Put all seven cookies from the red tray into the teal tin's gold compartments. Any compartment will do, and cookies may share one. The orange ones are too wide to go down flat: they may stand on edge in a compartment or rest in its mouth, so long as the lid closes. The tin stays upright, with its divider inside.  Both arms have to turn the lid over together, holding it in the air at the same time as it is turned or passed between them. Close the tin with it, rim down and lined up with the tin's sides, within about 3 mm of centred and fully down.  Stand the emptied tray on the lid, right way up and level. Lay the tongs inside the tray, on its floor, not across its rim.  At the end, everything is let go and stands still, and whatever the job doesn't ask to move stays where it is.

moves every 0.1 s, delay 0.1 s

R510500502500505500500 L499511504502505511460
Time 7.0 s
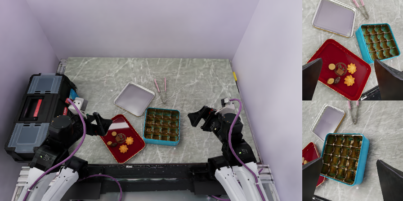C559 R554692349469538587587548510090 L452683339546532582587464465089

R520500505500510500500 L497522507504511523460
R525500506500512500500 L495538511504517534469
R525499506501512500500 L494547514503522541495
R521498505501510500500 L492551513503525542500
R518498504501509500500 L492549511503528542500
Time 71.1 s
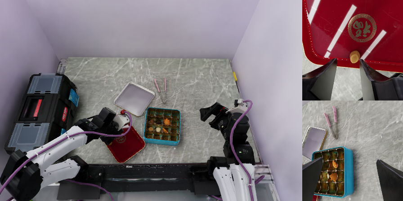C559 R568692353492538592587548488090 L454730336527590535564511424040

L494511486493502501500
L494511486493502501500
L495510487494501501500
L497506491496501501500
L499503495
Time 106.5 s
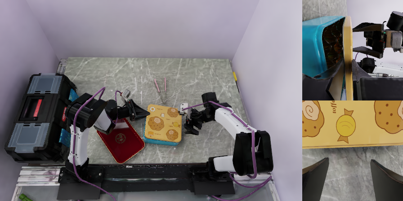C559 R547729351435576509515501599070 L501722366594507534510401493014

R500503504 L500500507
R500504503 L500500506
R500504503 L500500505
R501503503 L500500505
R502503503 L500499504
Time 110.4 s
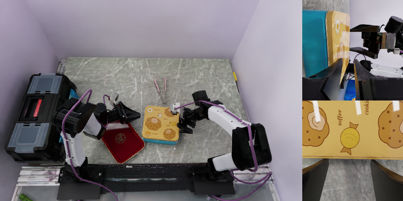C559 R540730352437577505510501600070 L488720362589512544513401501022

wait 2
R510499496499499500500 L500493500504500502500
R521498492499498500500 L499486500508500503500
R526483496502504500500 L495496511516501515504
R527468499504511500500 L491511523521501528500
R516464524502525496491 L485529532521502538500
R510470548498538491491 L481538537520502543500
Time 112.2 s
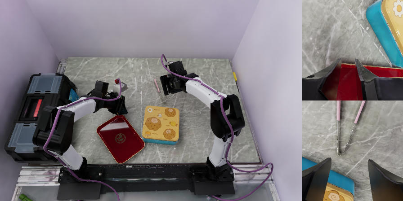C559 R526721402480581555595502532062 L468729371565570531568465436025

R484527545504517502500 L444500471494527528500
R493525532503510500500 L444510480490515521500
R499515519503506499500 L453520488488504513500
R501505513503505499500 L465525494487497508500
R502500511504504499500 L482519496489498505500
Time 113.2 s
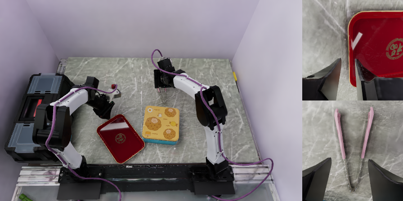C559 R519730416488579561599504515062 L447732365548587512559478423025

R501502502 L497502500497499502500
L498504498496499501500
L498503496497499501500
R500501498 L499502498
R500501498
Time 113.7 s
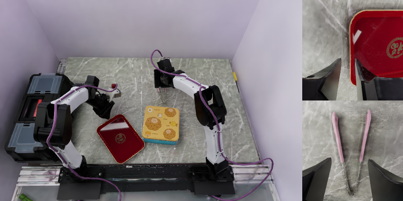C559 R519730417489578562599503513062 L447732365547588510560476424025

R500502498
R500502498
R500501498
R500501498
R500502498
R500501498
R500501498 L502508499497501500500
R500501498 L503516498494502500500
L504521496492502501500
L505521494492503501500
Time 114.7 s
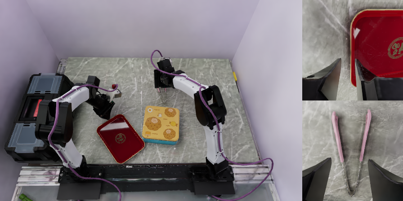C559 R519730417489578562599503513062 L447735365546588506560474425025

L505515493494503500500
L505509494496503500500
L505505495498502500500
L505502496
L505500497
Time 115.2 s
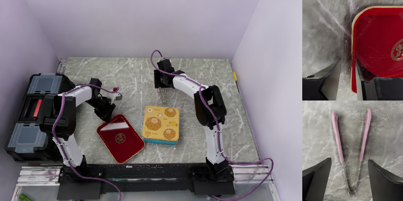C559 R519731417489578562599503513062 L447740363546589499560468427025

L504500497
L504500497
L504500497
L502500497
L501500498
hold
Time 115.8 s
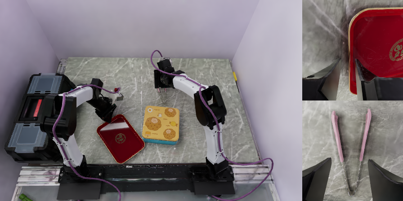C559 R519731417489578562599503513062 L448740363546589499559468426025

hold
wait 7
L500500498500501500475
L500500498500501500475
L500500499500500500485
hold
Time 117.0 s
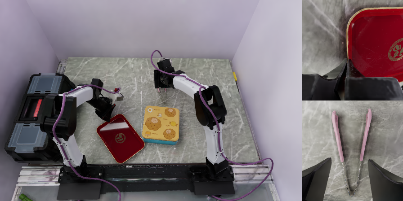C559 R519731417489578562599503514062 L448740362546589498559468426002

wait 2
L492491489498501500498
L485482479496501500498
L485463478495501500498
L487445481495498500498
L497433492497495500498
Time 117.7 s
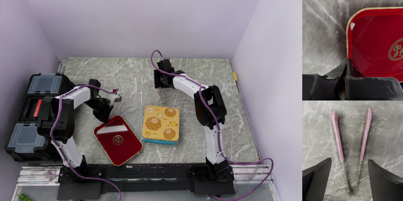C559 R519731417489578562599503514062 L445736358545589496558467426002

L505427503500492500498
L515444508500486499498
L523464507499481499498
L534481501497477498498
L540488502497473498498
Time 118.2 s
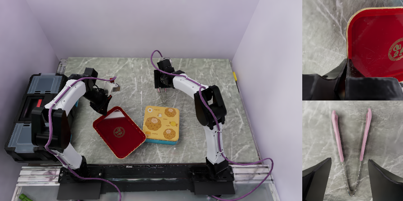C559 R519731417489578561599503514062 L448717360545589503565469431002

L539489506500473498498
L535490507500473498498
L536490510501472498498
L539491511501470498498
L538490512502472497498
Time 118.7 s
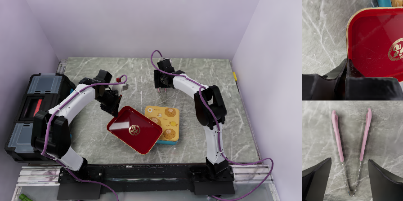C559 R519731417489578561599503514062 L462716358542590511581468450002

L536490512503474497498
L537489513504472496498
L540488514504470496498
L540487515505472496498
L540486516506475495498
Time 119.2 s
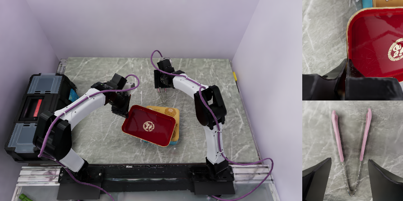C559 R519731417489578561599503514062 L476716357536591520591470473002

L537493520507478494498
L536501523507479494498
L529509523507485494498
L521516520505491495498
L512516516504494496498
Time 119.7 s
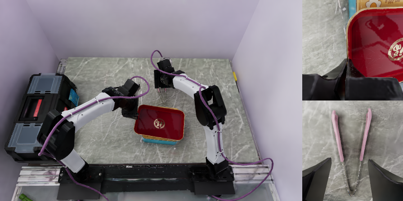C559 R519731417489578561599503514062 L486718357532591528595470488002

L509512515504496497498
L509507515505496496498
L508505514504497497498
L507504513504497497498
L506502512503497498498
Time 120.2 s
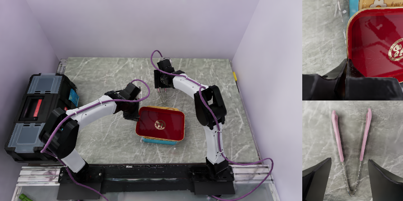C559 R519731417489578561599503514062 L487723357532590529595469490002

L506502512503497498498
L506501511502497498498
L506501511502497498498
L505501511502497498498
L505500510502497499498
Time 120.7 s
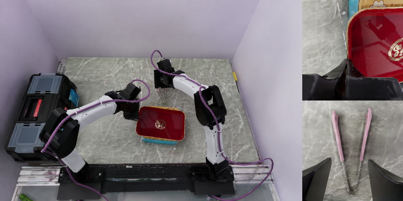C559 R519731417489578561599503514062 L487723358533590529594469490002

L503499508502498499498
L502499506
L501498504
L501498504
L501498504
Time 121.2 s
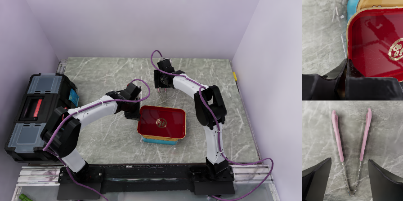C559 R519731417489578561599503514062 L488724359534589530594468491002

L501498504
L500498503
L500498502
L500498501
L500498501
L499498502
L500498502
L500498501
L500498501
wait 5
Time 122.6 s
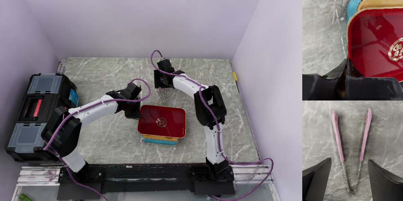C559 R519731417489578561599503514062 L489724360533589531594468491002

hold
R501505497499499500500 L500499500500500500514
R501511494498498499500 L500499500500500500513
R502515495498498499500 L500499500500500500512
R500515498498498499500 L499501498
R498519502498498499500 L495494497501499499500
R498526504497499498500 L492485497503499497500
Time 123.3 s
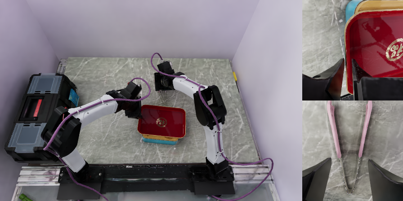C559 R520734414490580559599502514062 L489723361534588532594467491015

R498530504497499498500 L488475497505498495500
R498533504496499498500 L485467496507497494500
R498528505497499498500 L486475493505498496500
R497519506 L488487490502499498500
R497513507 L491503489
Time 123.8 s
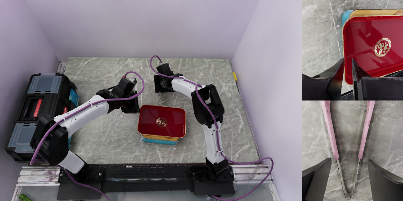C559 R521740413491583555599501514062 L487710363540581543591460490015

R496511508 L492511488496500502500
R496511508 L493513488496500503500
R496510508 L494512489496501502500
R497510506 L494511489496500502500
R499507503 L494510489496501502500
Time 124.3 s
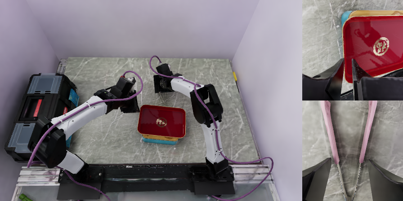C559 R520742415491583555599501515062 L486710363540581544591460491015

R499502502 L495508491497500502500
L497503494
L499500497
hold
hold
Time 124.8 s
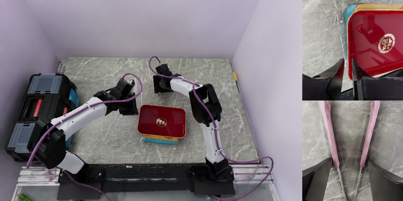C559 R520743415491583556599500515062 L485712361538582542592462492015

hold
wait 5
R501501499500500500460 L492501497500499500540
R501501499500500500460 L484501495500497500540
R501501499500500500460 L480500494500496500540
R501501499500500500475 L479496498501495499517
